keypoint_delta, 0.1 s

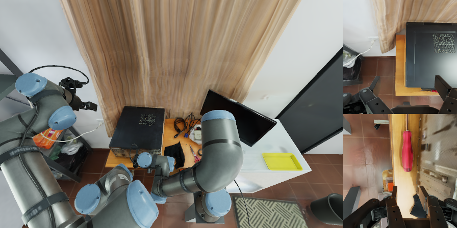R -112 973 367, 1 95 31, 3 -31 95, 38. L -430 542 486, 0 88 47, 100 0 0, 88. Camera 1075, 2 76 65, 100 -3 0

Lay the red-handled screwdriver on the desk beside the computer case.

R560467497500500495500506488 L500500500496500500505500500
